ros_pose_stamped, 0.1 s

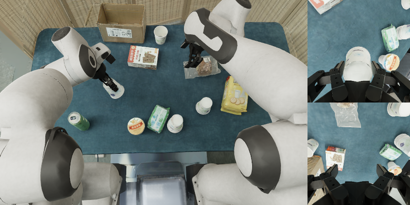R 489 -113 245, -3 39 -92, -100 -10 -1, 85. L 393 202 171, -13 -31 -94, -70 -65 31, 58. Camera 17 15 1063, 31 0 -95, 0 -100 0
right_pose: {position: {x: 0.4892, y: -0.1128, z: 0.2455}, orientation: {x: -0.726, y: 0.658, z: 0.145, w: 0.136}}
right_gripper: {position: 0.0850}
left_pose: {position: {x: 0.3926, y: 0.2021, z: 0.1711}, orientation: {x: 0.908, y: -0.383, z: 0.002, w: 0.170}}
left_gripper: {position: 0.0580}

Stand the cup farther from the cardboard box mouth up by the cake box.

right_pose: {position: {x: 0.4802, y: -0.0962, z: 0.2540}, orientation: {x: -0.721, y: 0.655, z: 0.166, w: 0.154}}
right_gripper: {position: 0.0847}
left_pose: {position: {x: 0.3927, y: 0.1981, z: 0.1804}, orientation: {x: 0.907, y: -0.370, z: 0.006, w: 0.202}}
